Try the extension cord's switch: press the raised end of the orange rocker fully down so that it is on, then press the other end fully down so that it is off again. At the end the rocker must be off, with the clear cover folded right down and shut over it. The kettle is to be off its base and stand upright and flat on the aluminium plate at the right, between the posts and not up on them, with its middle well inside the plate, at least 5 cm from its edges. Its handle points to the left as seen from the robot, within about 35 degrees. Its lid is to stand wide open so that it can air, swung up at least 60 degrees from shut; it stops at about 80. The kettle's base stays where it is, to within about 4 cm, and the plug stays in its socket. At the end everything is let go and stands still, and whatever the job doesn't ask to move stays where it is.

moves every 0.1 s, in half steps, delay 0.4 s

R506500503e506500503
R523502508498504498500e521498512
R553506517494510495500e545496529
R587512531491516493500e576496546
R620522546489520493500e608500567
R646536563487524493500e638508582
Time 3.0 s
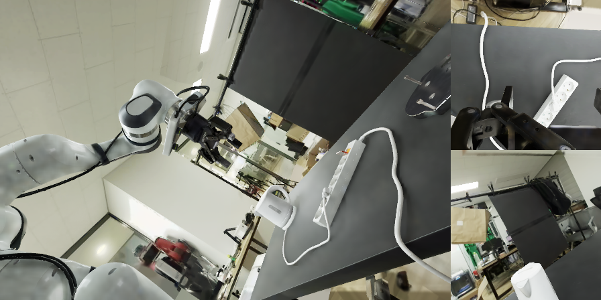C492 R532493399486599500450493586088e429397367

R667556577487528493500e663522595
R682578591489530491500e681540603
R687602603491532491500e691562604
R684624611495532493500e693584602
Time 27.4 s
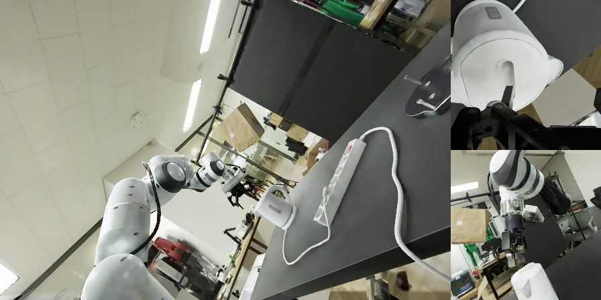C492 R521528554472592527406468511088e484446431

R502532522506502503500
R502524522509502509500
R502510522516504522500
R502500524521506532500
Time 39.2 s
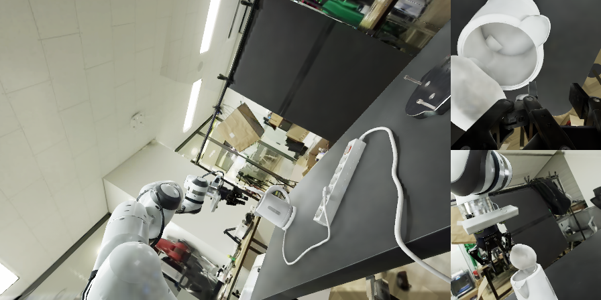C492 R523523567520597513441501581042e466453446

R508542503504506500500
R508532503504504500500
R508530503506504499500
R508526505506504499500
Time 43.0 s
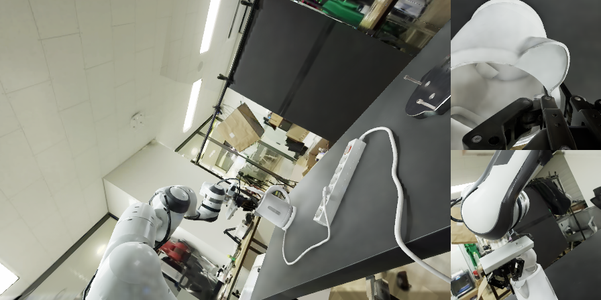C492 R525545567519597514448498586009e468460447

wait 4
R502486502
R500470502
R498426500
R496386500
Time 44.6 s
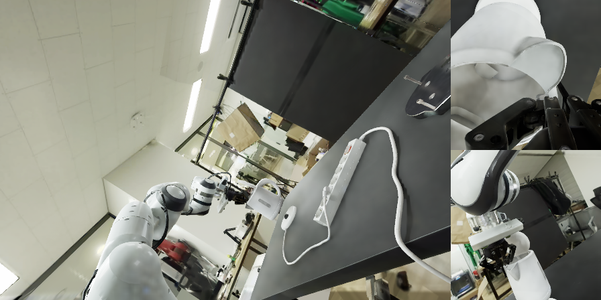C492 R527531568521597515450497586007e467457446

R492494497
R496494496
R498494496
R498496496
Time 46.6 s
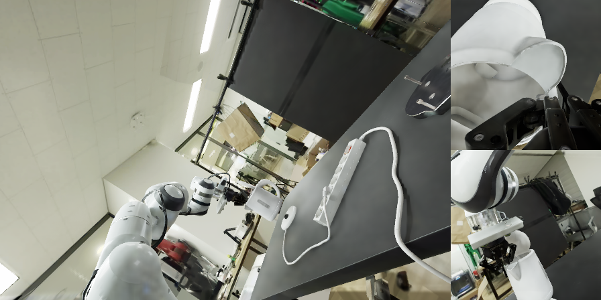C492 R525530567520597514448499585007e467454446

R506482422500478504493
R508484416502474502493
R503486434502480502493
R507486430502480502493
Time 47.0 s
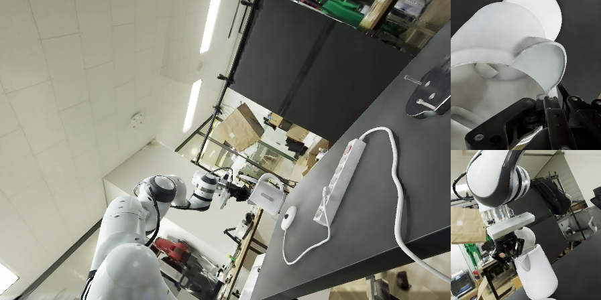C492 R533529558520597515442499581007e470445440

R509484429502478502493
R514482423504474500493
R510484443504480500493
R512482439504478500493
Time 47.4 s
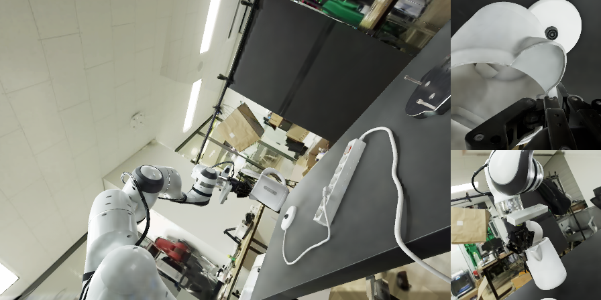C492 R537528547517597516434499575007e472435433

R512480439504476500493
R517478431506474501493
R515478449506480499493
R518478445506480499493
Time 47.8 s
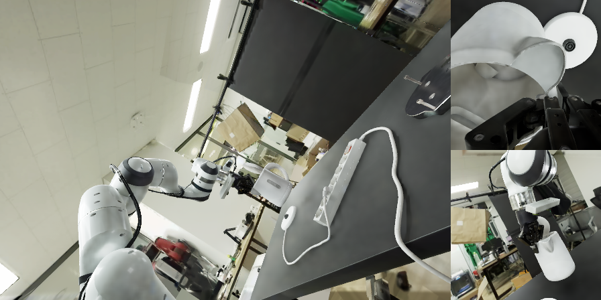C492 R541526535515597517427499568007e474427425

R518478443504478498493
R522476438504476498493
R519478456506480499493
R523476452506480499493
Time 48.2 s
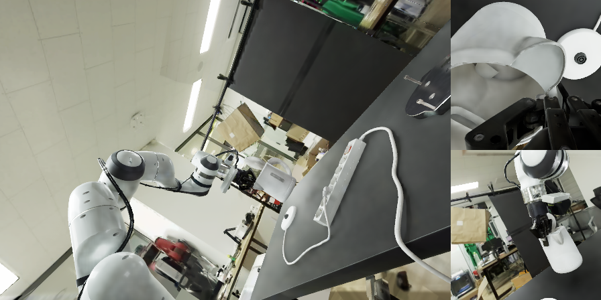C492 R545525524512598518420499560007e475422418

R523478448506478499493
R528478441506476499493
R524478458506480497493
R529478455506480497493
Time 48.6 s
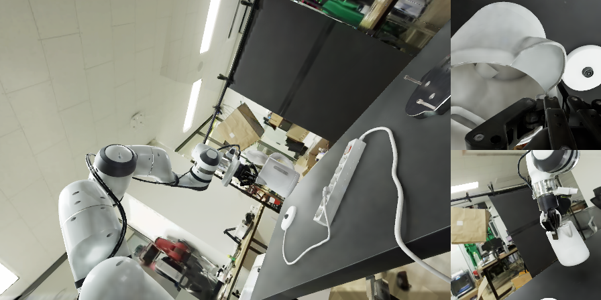C492 R549524513510598519415498552007e475418411

R529478453506478497493
R532480445506476497493
R528480461506482497493
R530480457506480497493
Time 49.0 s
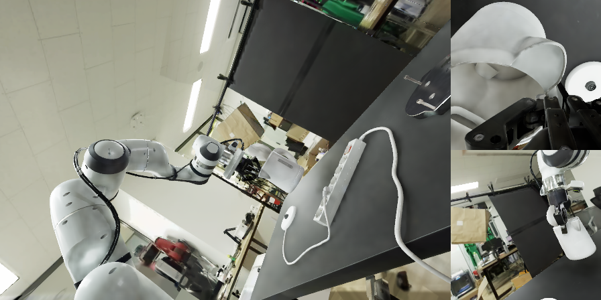C492 R553523501507598520410498543007e476415405

R531480453506478497493
R534480443506474497493
R528480459504480498493
R531480455504480498493
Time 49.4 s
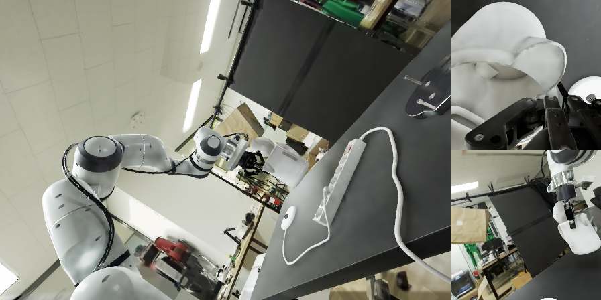C492 R557523491505598521406497534007e476413400

R531480453504478498493
R534480443504476500493
R528478457504480500493
R531478455504480500493
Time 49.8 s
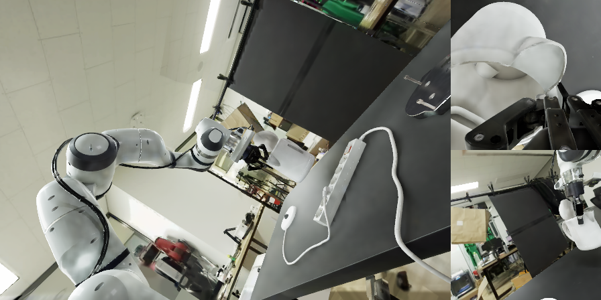C492 R562523480503597522403498524007e476411396

R533478453504478498493
R536480443504474498493
R530480459504480498493
R533478455504480500493
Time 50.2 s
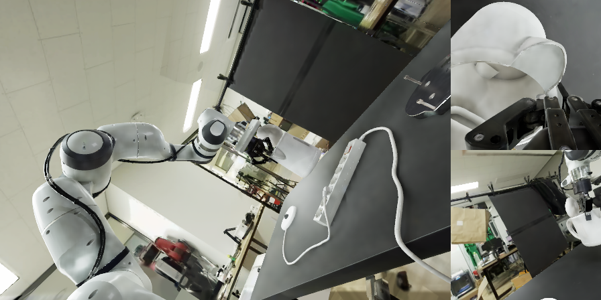C492 R566524469501597523401497514007e477411392

R535478453504478500493
R542478444504476500493
R538476462504480498493
R544476460506480499493
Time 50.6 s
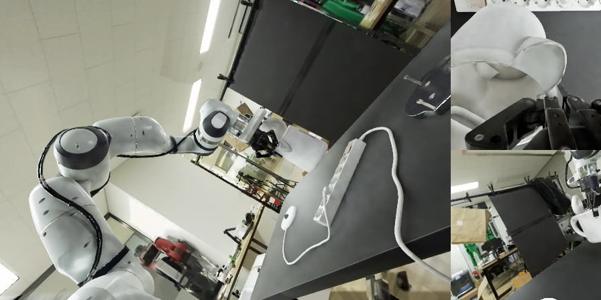C492 R570524459498597522400497504007e478410388

R548476459506478499493
R553476449506476499493
R550476465506480499493
R554480461506480501493
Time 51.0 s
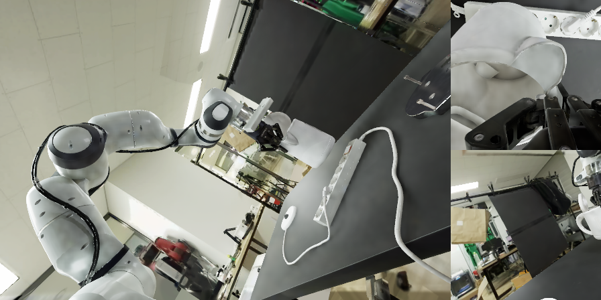C492 R573525447496598521400497494007e479410385

R559484456506478501493
R566488446506476501493
R562490460506480499493
R565492454504480498493
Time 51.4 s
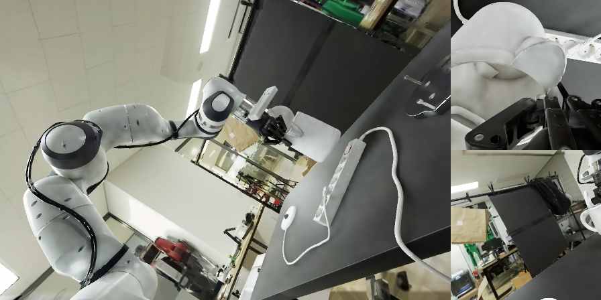C492 R577524437494598521401497484007e480411382

R566492448504478498493
R570492439502474500493
R565492452502480498493
R568492447502480498493
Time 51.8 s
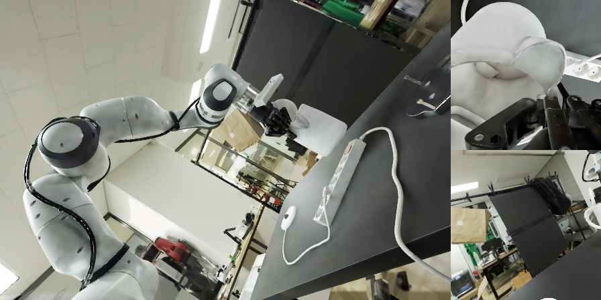C492 R581523427491597522403497474007e482412378

R568494443502478498493
R571494431502474498493
R566494446502480498493
R568496443502480498493
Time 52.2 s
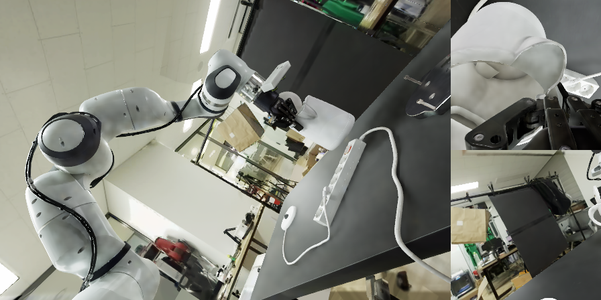C492 R585523417489597521406497465007e485414375

R568496439500478500493
R571496429500474500493
R566496444502480498493
R568498441502480498493
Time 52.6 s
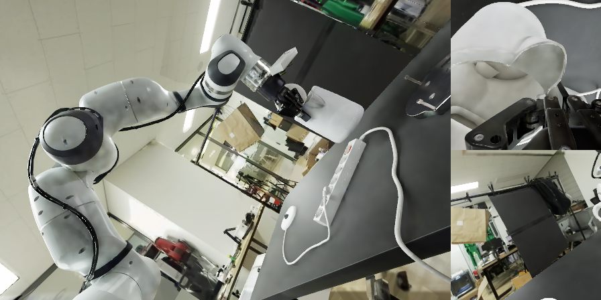C492 R590523407487597520411497455007e488417372

R567500434502478498493
R570500423502476498493
R564500440502482498493
R567500436502482500493
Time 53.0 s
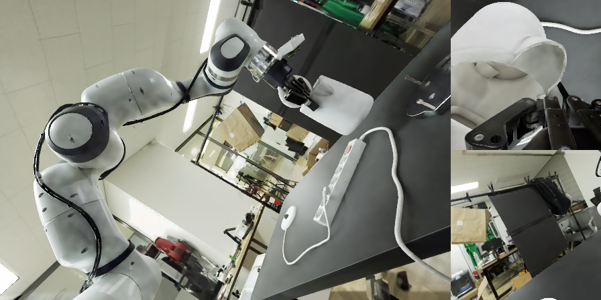C492 R594523397484597519416497446007e492421369

R567502430500480500493
R570502421500476498493
R565502436502482498493
R563504432502482498493
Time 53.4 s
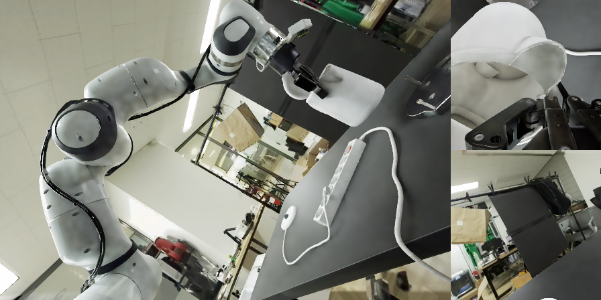C492 R599523386483597517422497438007e496425366

R564506426502480498493
R566506420502480498493
R561506432502484498493
R555508437500486496493
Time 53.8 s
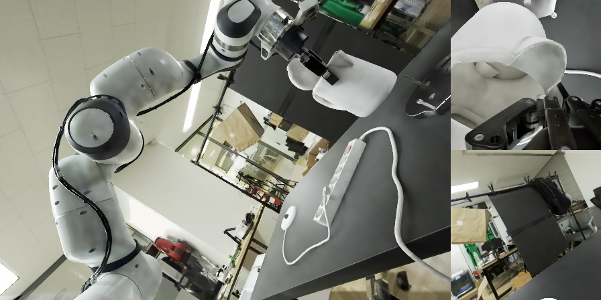C492 R604523376481597515429497430007e500432363

R548510445501488494493
R541510450501488494493
R535508455501490494493
R530506461501492494493
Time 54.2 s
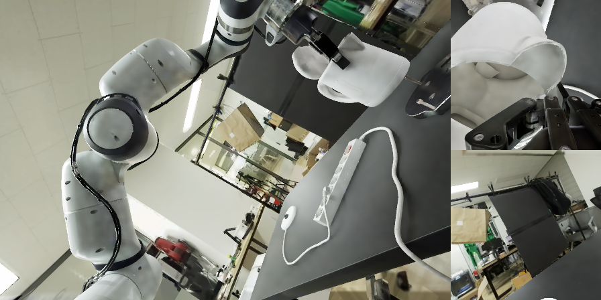C492 R609523366479597513437497423007e505440361

R526506464498494496493
R523506468498496496493
R521506470498496496493
R521506470500496496493
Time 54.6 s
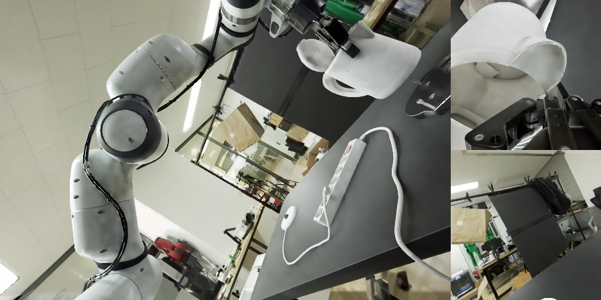C492 R613524360481597512442499419007e507445360

R521506470
R521508474
R518508480
R516508485
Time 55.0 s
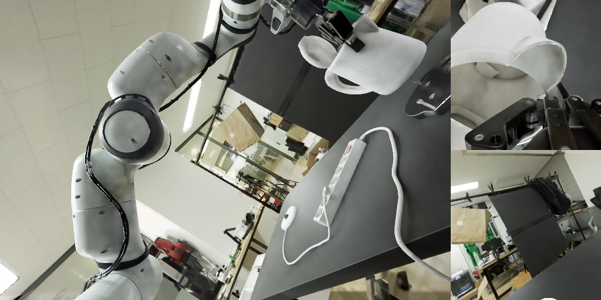C492 R614524357482598511444499417007e508447359

R513506487
R513506487
R517502490
R519494492
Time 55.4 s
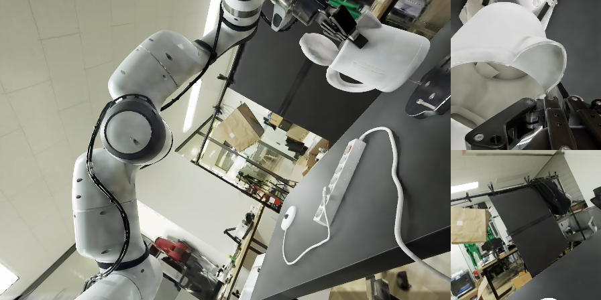C492 R615524355483598512445500416007e508448359

R520484496499500494493
R516478498499500494493
R510478499
R504486500
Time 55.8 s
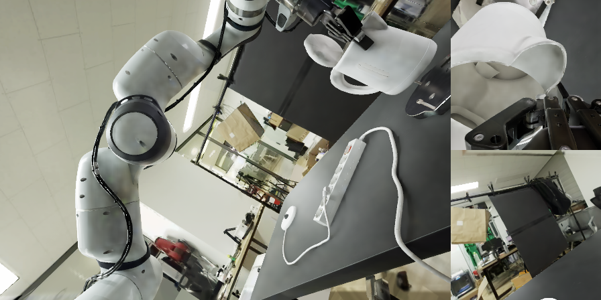C492 R614527354481597511445499416007e509450359

R498494500
R496500500
R494502499
R494502499
